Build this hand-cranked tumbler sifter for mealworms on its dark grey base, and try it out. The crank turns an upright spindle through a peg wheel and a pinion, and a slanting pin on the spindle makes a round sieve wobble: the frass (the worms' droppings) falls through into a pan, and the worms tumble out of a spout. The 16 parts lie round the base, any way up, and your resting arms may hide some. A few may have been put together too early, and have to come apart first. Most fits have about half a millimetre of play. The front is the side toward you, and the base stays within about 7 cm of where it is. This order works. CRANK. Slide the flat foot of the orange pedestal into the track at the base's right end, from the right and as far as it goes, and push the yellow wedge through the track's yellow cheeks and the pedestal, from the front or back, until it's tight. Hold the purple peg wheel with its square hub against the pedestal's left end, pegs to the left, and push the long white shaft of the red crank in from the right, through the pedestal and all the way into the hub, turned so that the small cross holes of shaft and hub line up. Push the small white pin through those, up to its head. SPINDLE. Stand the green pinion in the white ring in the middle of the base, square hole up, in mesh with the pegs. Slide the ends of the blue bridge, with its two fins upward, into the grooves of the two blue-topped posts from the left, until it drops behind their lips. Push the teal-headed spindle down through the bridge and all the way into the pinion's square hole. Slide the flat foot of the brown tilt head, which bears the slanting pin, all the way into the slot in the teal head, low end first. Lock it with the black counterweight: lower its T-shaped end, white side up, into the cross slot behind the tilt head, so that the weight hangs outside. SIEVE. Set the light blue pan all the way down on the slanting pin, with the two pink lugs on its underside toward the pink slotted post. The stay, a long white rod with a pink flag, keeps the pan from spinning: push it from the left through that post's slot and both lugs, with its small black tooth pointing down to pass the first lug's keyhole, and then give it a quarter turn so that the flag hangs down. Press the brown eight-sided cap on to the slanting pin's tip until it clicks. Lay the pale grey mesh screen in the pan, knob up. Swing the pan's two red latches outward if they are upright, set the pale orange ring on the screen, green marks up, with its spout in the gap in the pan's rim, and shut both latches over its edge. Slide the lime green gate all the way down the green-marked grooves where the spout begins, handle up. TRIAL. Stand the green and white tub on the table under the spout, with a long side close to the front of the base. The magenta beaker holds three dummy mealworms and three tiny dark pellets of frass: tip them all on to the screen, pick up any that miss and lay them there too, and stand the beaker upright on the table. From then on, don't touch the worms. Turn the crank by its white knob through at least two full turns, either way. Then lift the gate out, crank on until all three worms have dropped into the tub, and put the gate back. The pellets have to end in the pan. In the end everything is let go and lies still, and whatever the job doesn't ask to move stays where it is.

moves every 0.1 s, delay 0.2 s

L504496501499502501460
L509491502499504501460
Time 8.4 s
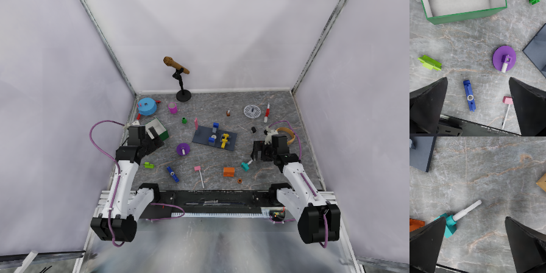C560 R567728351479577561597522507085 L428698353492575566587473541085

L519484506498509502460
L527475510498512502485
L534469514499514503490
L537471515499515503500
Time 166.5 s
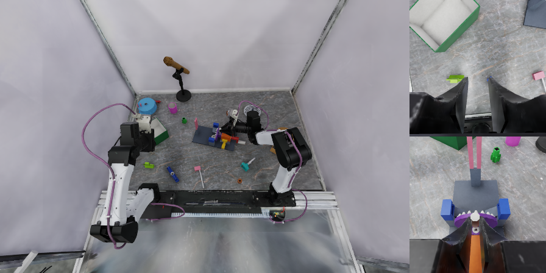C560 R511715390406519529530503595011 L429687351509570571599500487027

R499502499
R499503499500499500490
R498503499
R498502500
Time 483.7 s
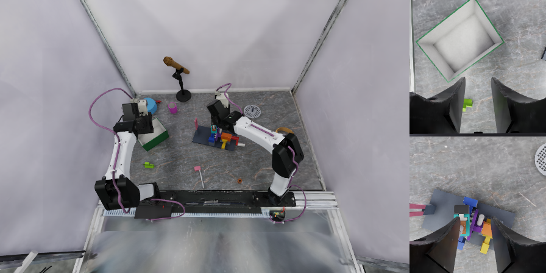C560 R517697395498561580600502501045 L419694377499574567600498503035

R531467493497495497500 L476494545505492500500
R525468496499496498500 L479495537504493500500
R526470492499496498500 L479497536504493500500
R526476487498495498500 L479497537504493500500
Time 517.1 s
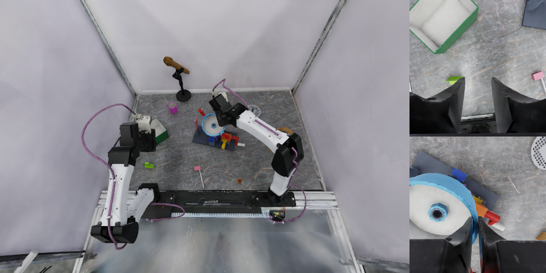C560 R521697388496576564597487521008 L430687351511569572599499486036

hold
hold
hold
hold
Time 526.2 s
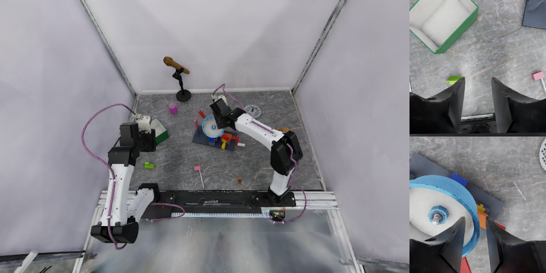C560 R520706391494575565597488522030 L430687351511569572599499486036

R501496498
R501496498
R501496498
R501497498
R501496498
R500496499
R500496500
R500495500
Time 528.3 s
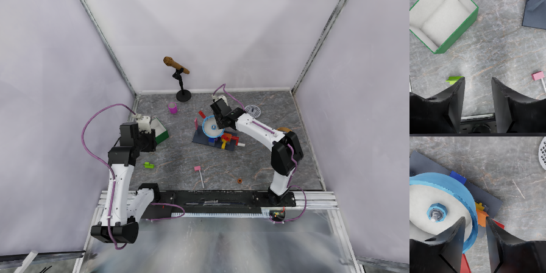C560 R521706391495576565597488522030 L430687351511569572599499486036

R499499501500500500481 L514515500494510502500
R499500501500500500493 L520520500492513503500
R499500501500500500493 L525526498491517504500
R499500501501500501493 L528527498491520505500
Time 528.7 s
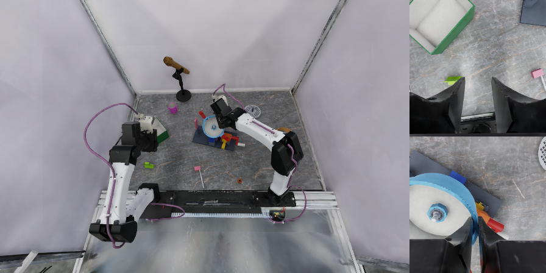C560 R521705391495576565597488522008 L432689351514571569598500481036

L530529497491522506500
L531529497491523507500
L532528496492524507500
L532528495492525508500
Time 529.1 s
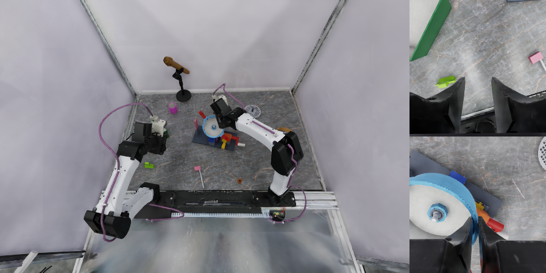C560 R521705391495576565597488522008 L440697349523579557593501462036

L532528494492524508500
L532528493492525508500
L531528492492524508500
L530528490492524508500
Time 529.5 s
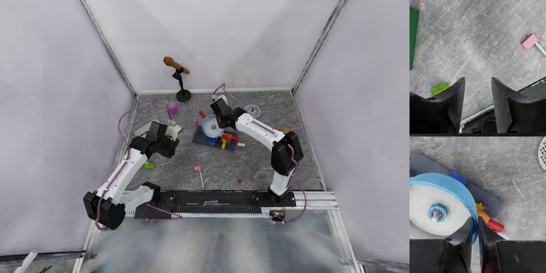C560 R521705391495576565597488522008 L450706347529586542580502440036

L532527490493525508500
L534526490494525508500
L535525490494525507500
L536523490495525507500
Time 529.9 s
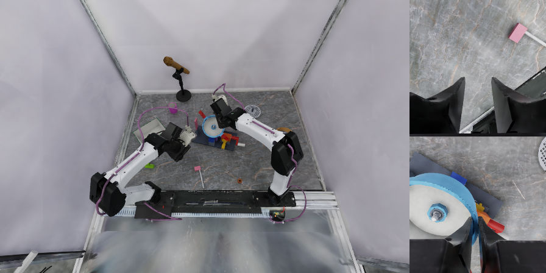C560 R520705391494576565597488522008 L460714344530592527563502422036

L534523489495524507500
L533520490496522506500
L526512494497517503500
L523508497498514502500
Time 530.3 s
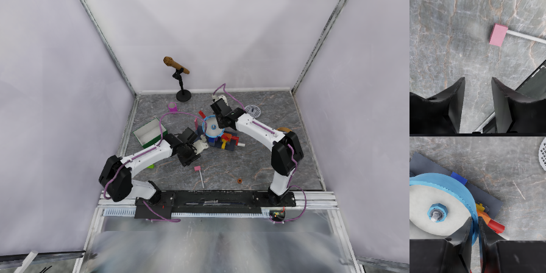C560 R520705391494575565597488522008 L469724338526596512541500409036

L520506497499512501500
L520506496498511501500
L516504496498509501500
L514502497498507500500
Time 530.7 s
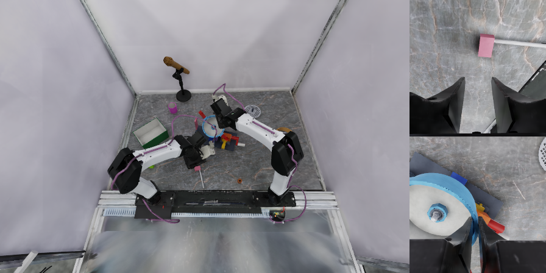C560 R520705391494575566597489522008 L474729336522597506529499404036

L513501497499507500500
L513501496498507500500
L507500497499505500500
L502499499499503501500
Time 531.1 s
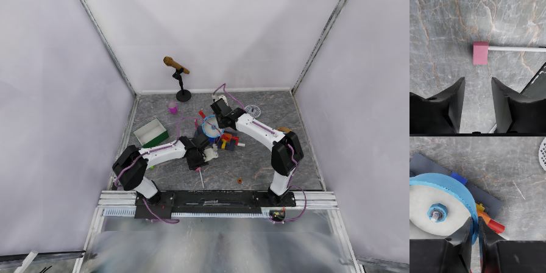C560 R520705391494575566597489522008 L476732335521598503523498403036

L498498499
L497498499500501501500
L497498498
L497498498
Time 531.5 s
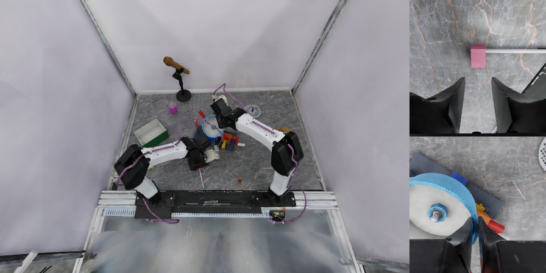C560 R520705391494575566597489522008 L477732335520598503521498402036

L497498498
L497498498
L497498498
L497498498
L497499498
L497499498
L497499498
L498498498
L499499499
hold
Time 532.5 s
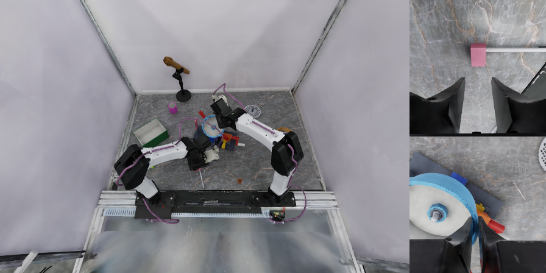C560 R520705391494575566597489522008 L477732335519598502520498402036

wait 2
L497509497499500501500
L495517494497501502500
L497525495497501502500
L501528497
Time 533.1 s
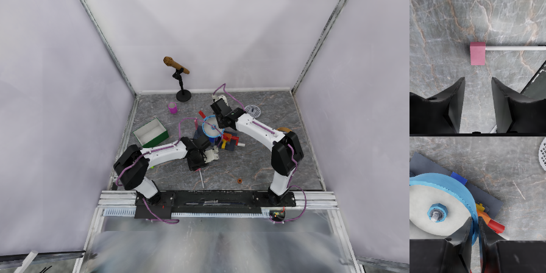C560 R520705391494575566597489522008 L476732334519598502520498402036

L506527500499500500500
L507526501
L507522501500499500500
L507519501
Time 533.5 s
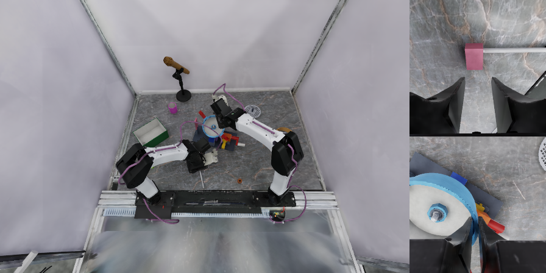C560 R520705391494575566597489522008 L474738333517599500520497402036

L508513502500499499500
L508508503
L508505503500500498500
L509503504501500498500
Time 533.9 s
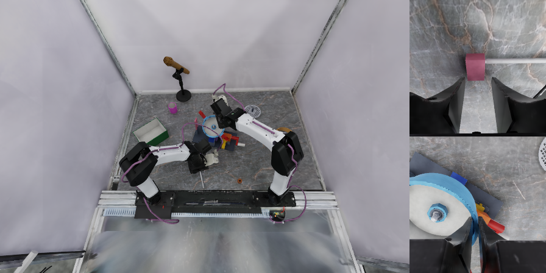C560 R520705391494575566597489522008 L476741334517598501520498402036

L509503504
L508503504
L508503503
L507503503
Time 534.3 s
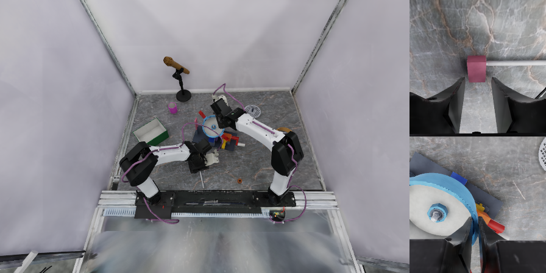C560 R520705391494575566597489522008 L476741334518598502520498402036

L507503503
L507503503
L507503502
L506502502
L505499502
L504498502
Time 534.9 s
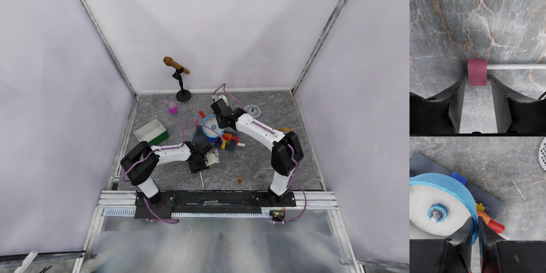C560 R521705391494575565597488522008 L477743335518598502519498402036

L502499501
hold
hold
L500500499499500500464
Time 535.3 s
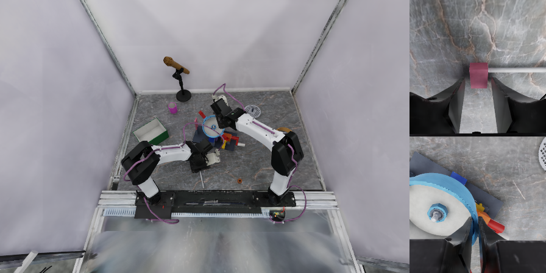C560 R521705391494575565597488522008 L478742335519598503519499402036

L500500499499500500464
L500500499499500500477
L499500499499500501479
L499500499499500501479
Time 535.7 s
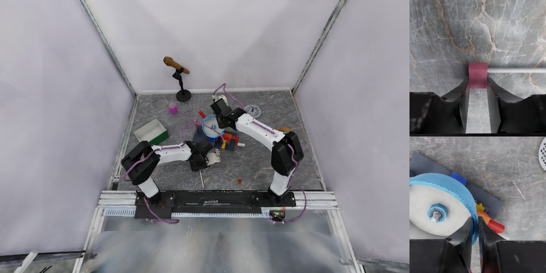C560 R521705391494575565597488522008 L478742336519598502519499402022

L499500499499500500479
hold
L499500498
L499500498
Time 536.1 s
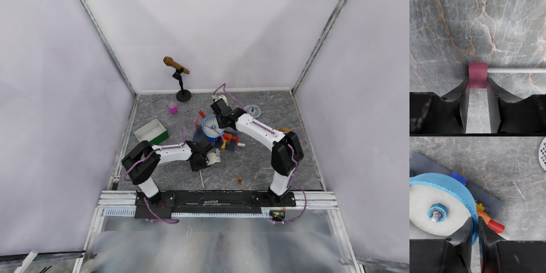C560 R521705391494575565597488522008 L479742336519598502519498402022

hold
L499500498
hold
hold
hold
hold
hold
L498500499
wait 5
L501488502501500499490
L504477504502500498490
L496469508503496499490
L489464514504493499490
L476470515503487501490
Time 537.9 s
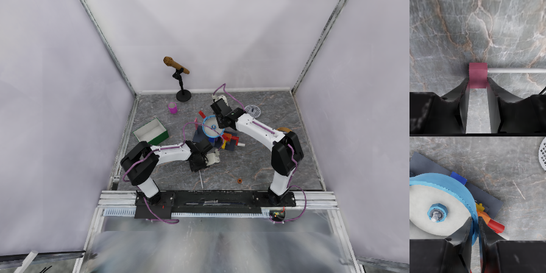C560 R521705391494575565597488522008 L478740334519598501519497402022

L463479514502482503490
L463487510501483504490
L464477514503481504490
L464466518504478503490
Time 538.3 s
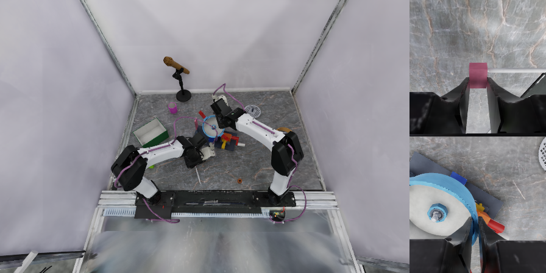C560 R521705391494575565597488522008 L472732338520598505531498405022

L463450521504475503490
L464438525505474503490
L468432525504475504490
L467435522501476506490
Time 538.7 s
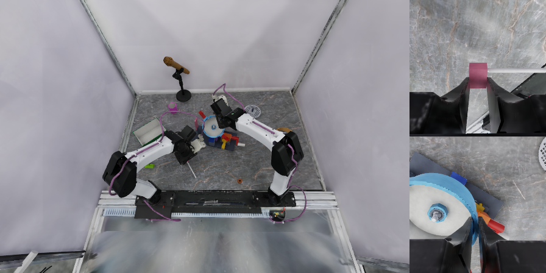C560 R521705391494575565597488522008 L462723342518598510551500414022

L468439523499476507490
L470442527498476507490
L475458533497478507490
L478470536497481507490
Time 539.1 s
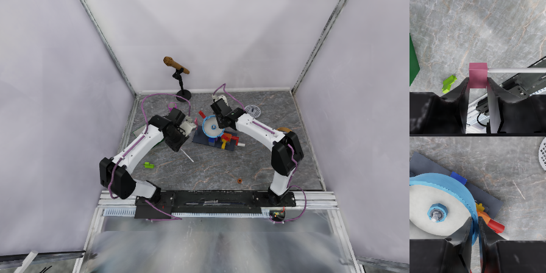C560 R521705391494575565597488522008 L455701351516597519570502429022

L481481536497483506490
L484489540498485506490
L485495544500486505490
L486500548501487505490
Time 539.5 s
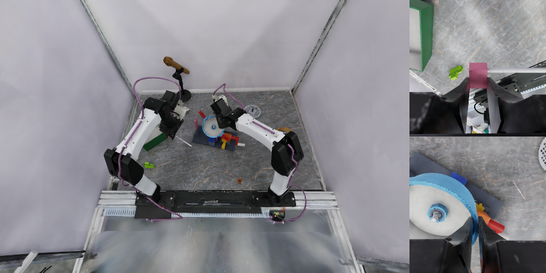C560 R521705391494575565597488522008 L450691362509598519582503443022

L487506549502488504490
L487510551503489504490
L488512552504489504490
L490510544504491503490
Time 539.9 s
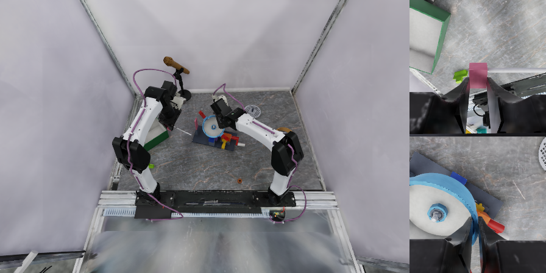C560 R521705391494575565597488522008 L448692375506598518588504454022

L490513546505492503490
L488517546505492503490
L487520550505492503490
L488518542505493503490
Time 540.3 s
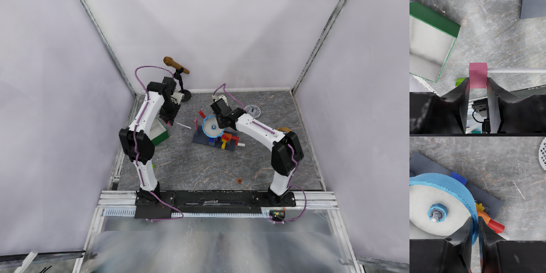C560 R521705391494575565597488522008 L446696385504598518592504461022

L491518538505494503490
L493516533505495503490
L495515534506496503490
L494516533506496503490
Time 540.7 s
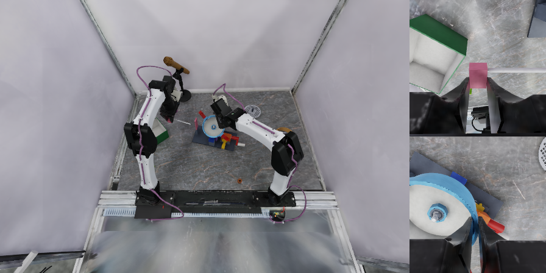C560 R521705391494575565597488522008 L444702394502598518594504466022

L493512527505496504490
L496508520504497504490
L499505516504498503490
L502505512503499503490
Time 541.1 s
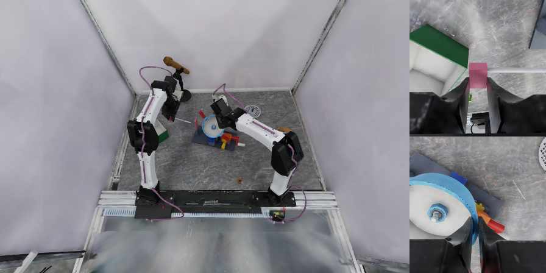C560 R521705391494575565597488522008 L445707398502598518595504468022

L503507511503499503490
L504508510502499504490
L504509509502500504490
L505509508501500503490
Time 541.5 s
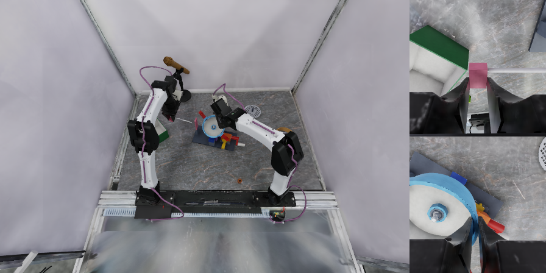C560 R521705391494575565597488522008 L445707399501598519595505469022

L505509508501500501490
L503509508
L502509508
L501509508
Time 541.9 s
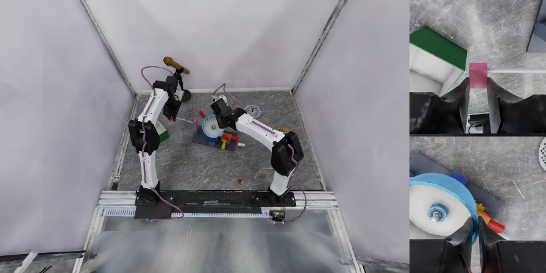C560 R521705391494575565597488522008 L446707399501598519595505469022

L501509508
L501509508
L501509507
L501507505
L500502503
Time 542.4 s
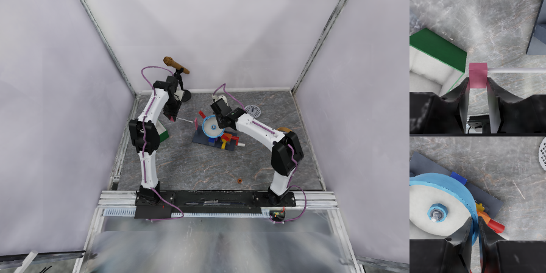C560 R521705391494575565597488522008 L446708400501598519595505469022

L499499502
L498498500
L498498500
L499498500
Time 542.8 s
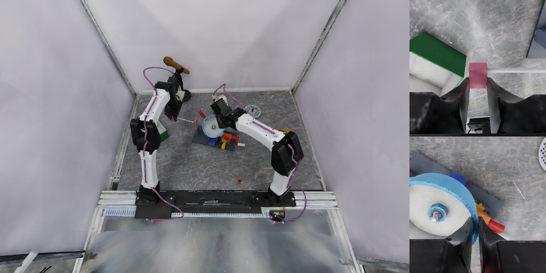C560 R521705391494575565597488522008 L447710401501598519595505469022

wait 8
L501497498
L503495497
L504494497
L506493496
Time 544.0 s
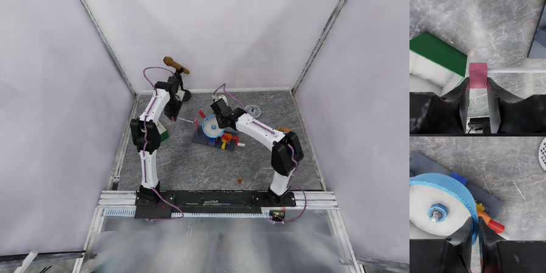C560 R521705391494575565597488522008 L447710401500598520595506469022

L508492497501499500490
L506497497
L504501498500499501490
L501503498
